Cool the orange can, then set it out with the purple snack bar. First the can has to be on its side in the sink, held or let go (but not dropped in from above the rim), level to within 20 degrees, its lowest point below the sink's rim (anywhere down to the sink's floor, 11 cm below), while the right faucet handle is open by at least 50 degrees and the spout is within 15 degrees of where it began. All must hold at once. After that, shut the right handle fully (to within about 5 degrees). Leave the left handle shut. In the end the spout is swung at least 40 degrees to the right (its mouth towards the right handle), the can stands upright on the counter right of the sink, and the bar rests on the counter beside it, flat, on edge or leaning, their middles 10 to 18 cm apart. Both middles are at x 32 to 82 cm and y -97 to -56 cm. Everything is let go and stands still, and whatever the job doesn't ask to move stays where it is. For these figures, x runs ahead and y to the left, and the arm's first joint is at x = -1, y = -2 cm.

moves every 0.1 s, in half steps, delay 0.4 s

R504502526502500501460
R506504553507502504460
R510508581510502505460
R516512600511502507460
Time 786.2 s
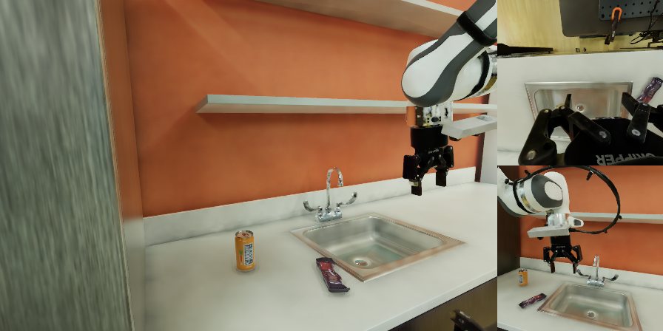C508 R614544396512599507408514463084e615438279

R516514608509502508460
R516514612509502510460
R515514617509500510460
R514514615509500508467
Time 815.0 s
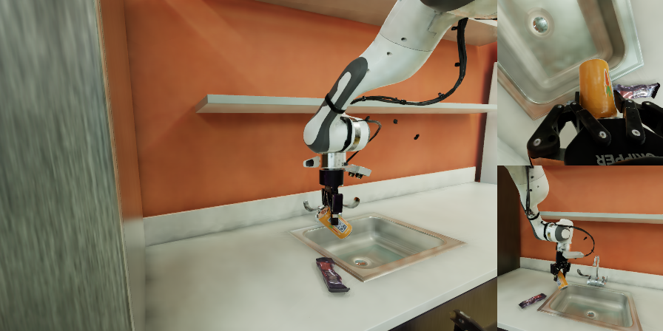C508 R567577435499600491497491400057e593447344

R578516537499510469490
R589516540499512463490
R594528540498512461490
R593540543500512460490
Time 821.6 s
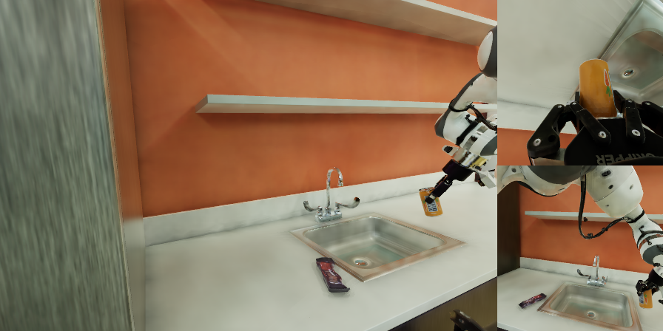C508 R674573475462584539432503427057e641469357

R538526543519504513490
R529522539517504509490
R525516534515504508490
R521510529515504508490
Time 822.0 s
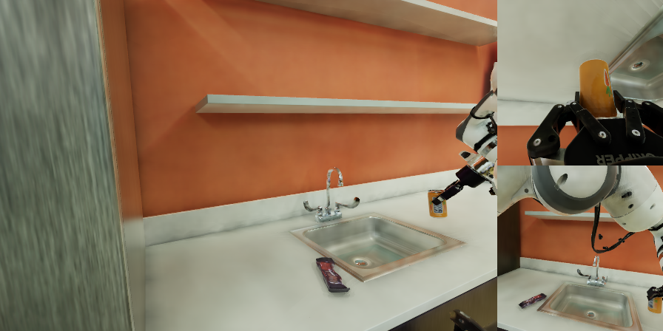C508 R683577479454576546429499430057e649480359

R522502525514504506490
R521498521514504506490
R520498519514504504490
R520500519514504504490
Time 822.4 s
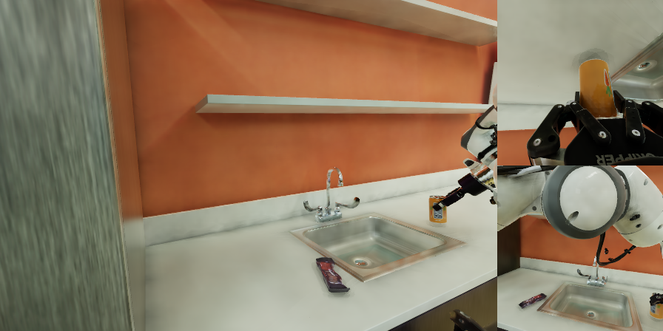C508 R686583482451573548428498431057e653488361

R518502519512504505490
R518502518512504505490
R517502516512502505490
R517502514511502503490
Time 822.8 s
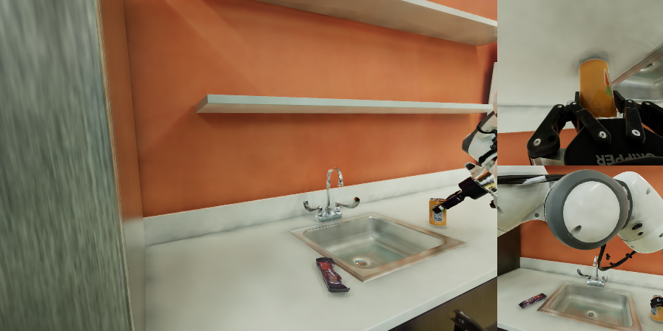C508 R687586482451571550428498431057e654491362

R516502512511502503490
R514502512509504503490
R514502512509504501490
R514502510509504501490
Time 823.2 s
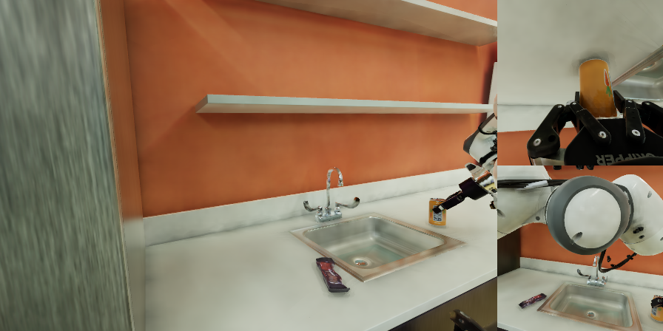C508 R687586483450570550428498431057e654493362

R511502507506502500490
R508502506
R506502505
hold
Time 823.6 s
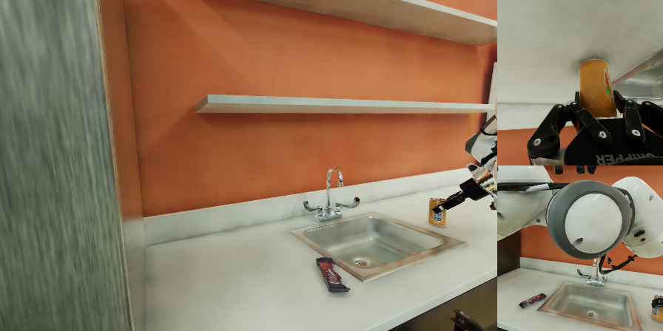C508 R688586484449568552427498431057e655494362

hold
hold
hold
R498502501499500498528
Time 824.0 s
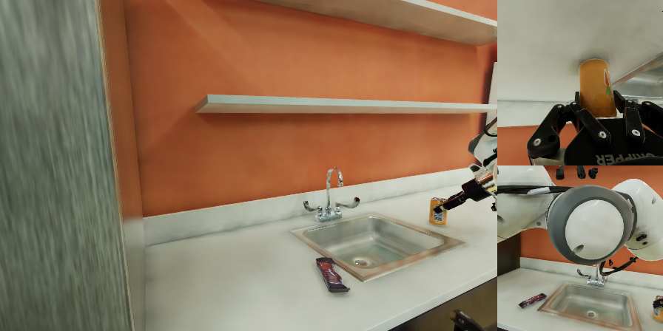C508 R689586485449567554427500432057e656495361

R498502499498500499528
R498502499498500499528
R498500499498500499520
R499498496498500499511
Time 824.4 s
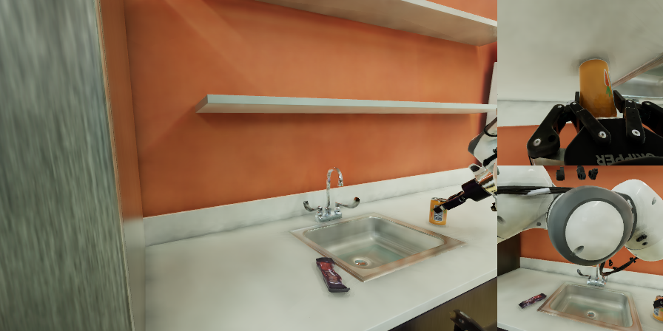C508 R689586485449567555427500432057e656495361

R499498496
R501498496
R501498496
R501498496
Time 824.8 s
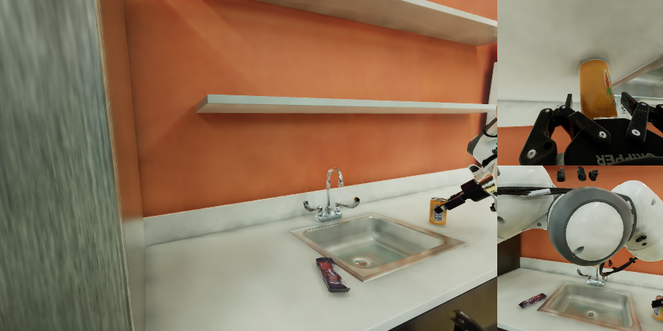C508 R689586485450567555427500432083e656496362

R501498496
R501498496
R499498496
R499496496
R499496496
R499498496
R497500497
R497500497
R497502497
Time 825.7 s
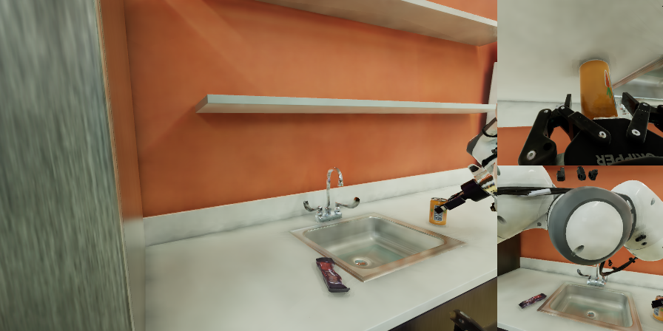C508 R689586485450567554427500432085e656496362

R497502497
R497502497
R497500497
hold
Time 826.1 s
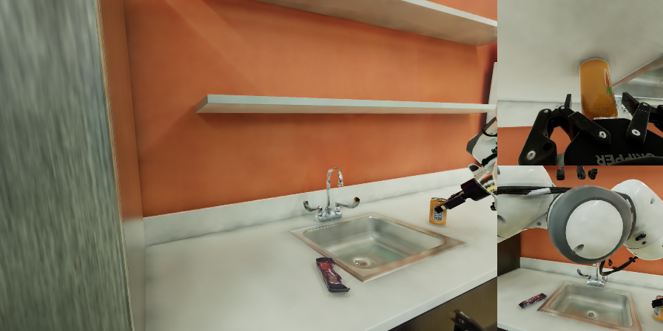C508 R690586485450568554426500432085e656495362

hold
R512476486
R527456471
R529422451
R526396434
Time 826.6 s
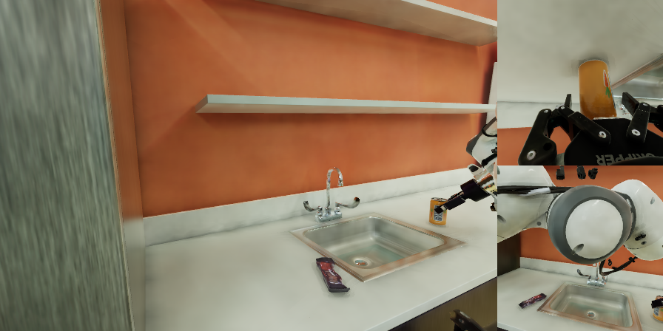C508 R689587485450568554427500432085e656495362

R483408445501498502460
R442430461501498502460
R404454481501498502460
R412476493501498502460
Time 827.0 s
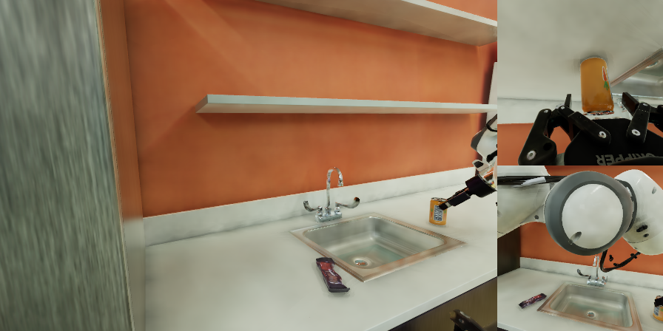C508 R693581482451568554426501433085e656491360

R413486502502502501460
R414488505504502499460
R408486507504504501460
R427486508504504499467
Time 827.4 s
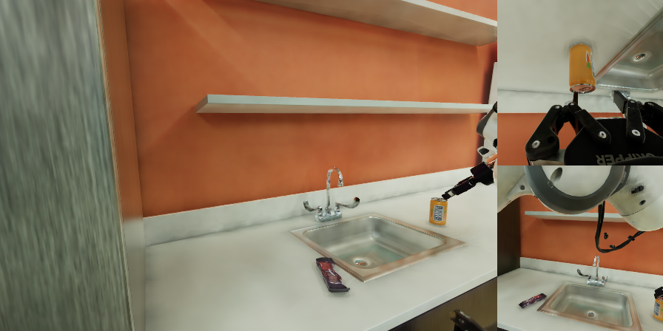C508 R688570477450569553427499432058e653478355

R423486509506502498477
R421486509506502498486
R409486511506504500500
R428490510
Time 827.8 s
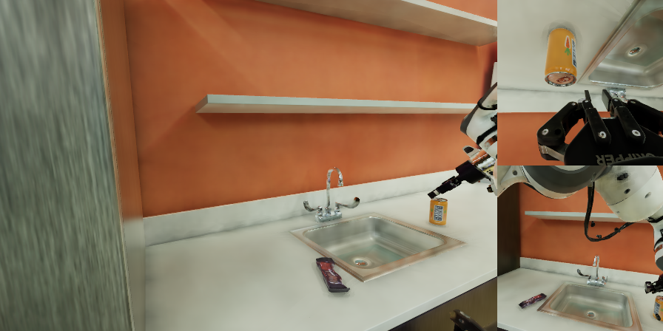C508 R675568477450569552427498432019e648471354

R423492509
R421492509
R411492510504502499500
R430494511
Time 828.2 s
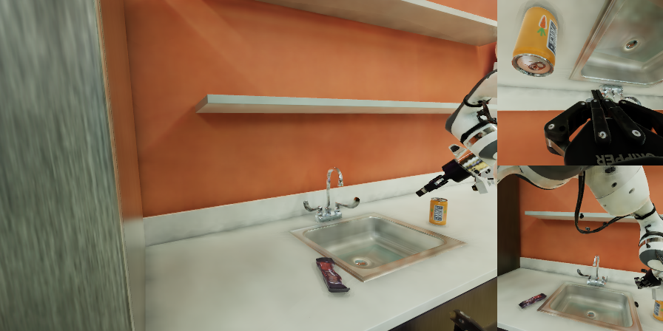C508 R663567478450569552427498432000e643466353

R426494512
R422494513
R412496514
R429496513
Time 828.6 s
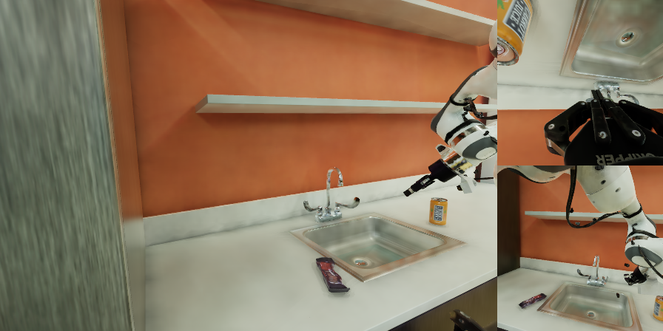C508 R652567478450570552426498432000e639462353

R424496513
R422496513
R412496514504504499500
R429496513
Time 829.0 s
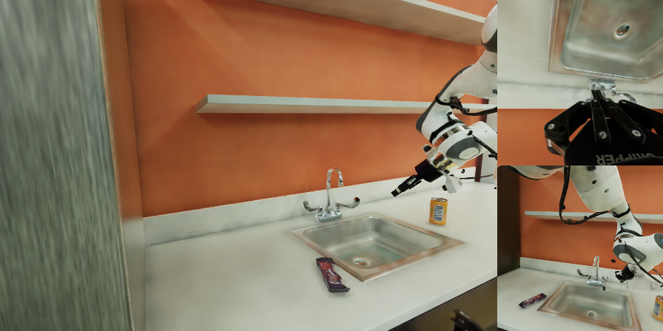C508 R640567479450570552427498432000e635460353

R426502517
R423506522
R422510526
R426524539
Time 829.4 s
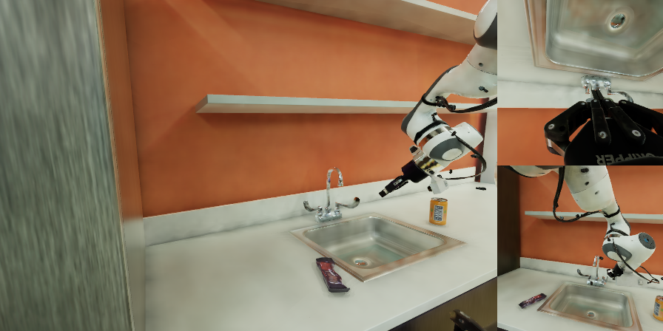C508 R629567480451570552427499432000e631458353

R434538552
R450552561
R461558571503506503500
R477556576503506503500
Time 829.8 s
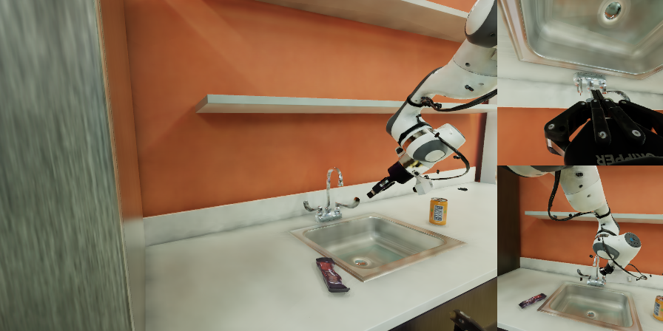C508 R617568481451570552427499432000e627458354

R489552579506506505500
R511538578505510503500
R532526578505514503500
R547516580504516501500
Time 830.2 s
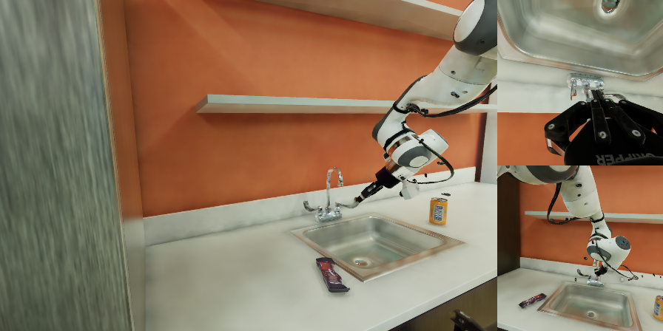C508 R609574484452572551427500432000e625461358

R551510578504516501500
R548510582504516501500
R543510585504518501500
R538512591504518501500
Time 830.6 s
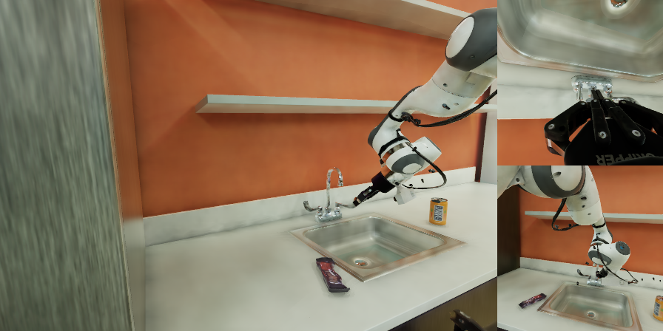C508 R610579491453571553425499434000e626467363

R533512593504518501500
R522512579504514501500
R517514576504512501500
R513514569504512499500
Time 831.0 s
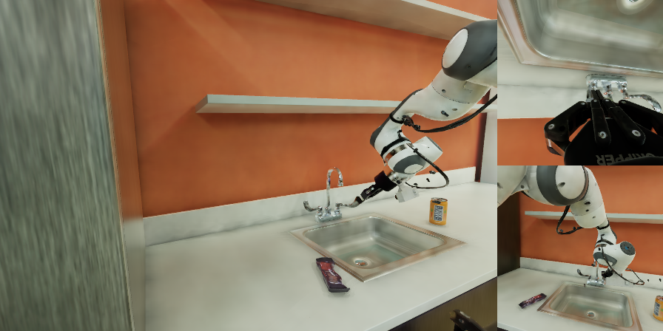C508 R617578497457571556420499440000e626471366

R512512567504510499500
R509512562504510499500
R508514554504508501500
R508514552504508501500
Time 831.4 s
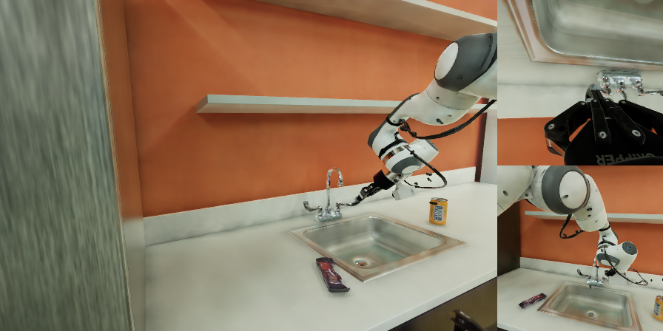C508 R620578504460571558417499444000e625475369

R509514550504508501500
R509514551504508499500
R509512551504508499500
R508512546504506499500
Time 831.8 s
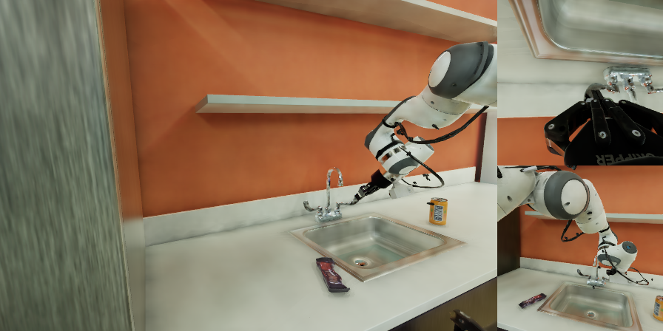C508 R620578509462571559415499447000e624478371

R508512539504506499500
R508514533504506499500
R507514531504504501500
R507512529
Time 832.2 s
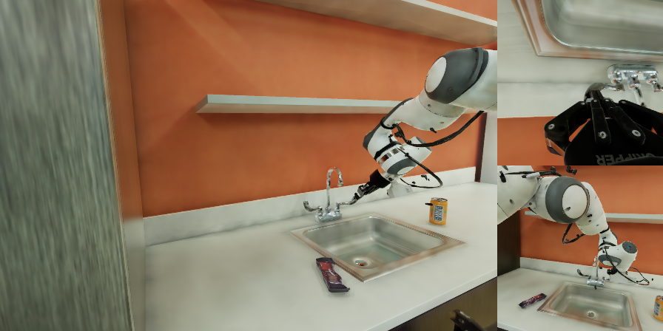C508 R621578512463571560414499448000e623480373

R507512529
R506510525
R505504522
R501498516
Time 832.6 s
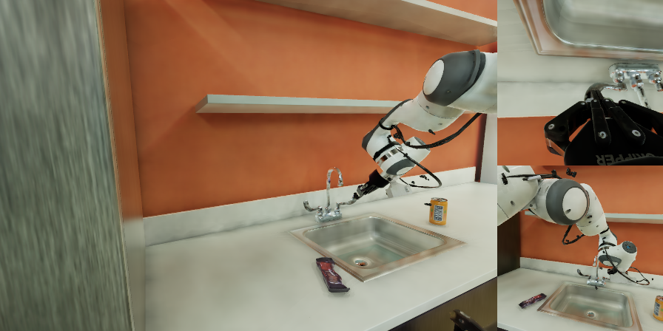C508 R621578513463571560414499449000e623481373

R499492511
R497488511
R497488511
R505468494
